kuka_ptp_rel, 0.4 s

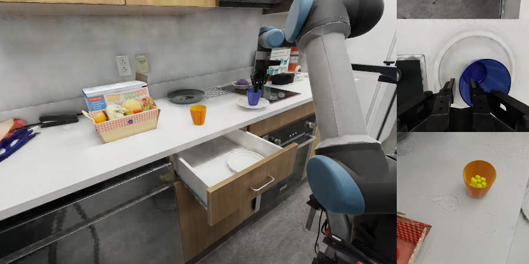R joints -233 -48 57 -96 -85 144, 579 -508 291, 3 10 -99, 28 95 10, 21. Camera 148 513 583, 58 -67 -45, -77 -63 -5

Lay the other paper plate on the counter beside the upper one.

PTP_REL {A1 -0.13, A2 -0.29, A3 -2.21, A4 2.53, A5 -0.01, A6 -0.13}
GRIP(21.2)
